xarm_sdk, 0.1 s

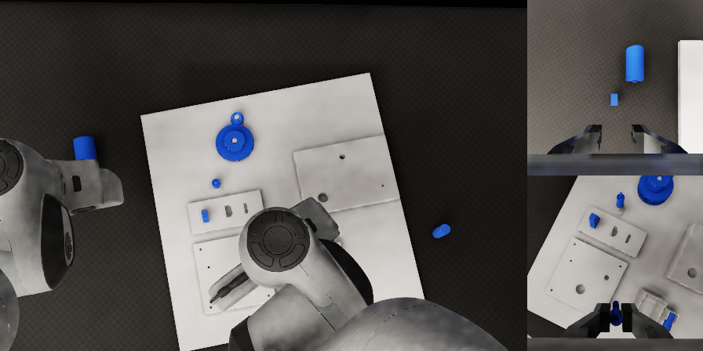R 376 22 73, 1 1 -100, 60 -80 0, 11. L 452 334 82, 1 1 -100, 20 -98 -1, 33. Camera 276 35 1121, 21 0 -98, 0 -100 0
right.set_servo_cartesian([375.8, 22.3, 72.8, -179.9, -0.9, 36.8])
right.set_gripper_position(123)
left.set_servo_cartesian([452.3, 334.2, 81.5, -179.4, -0.5, 11.4])
left.set_gripper_position(355)

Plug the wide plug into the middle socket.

right.set_servo_cartesian([383.5, 43.8, 50.0, -180.3, 0.1, 37.9])
right.set_gripper_position(0)
left.set_servo_cartesian([476.6, 340.6, 48.3, -180.1, 0.2, 10.9])
left.set_gripper_position(365)
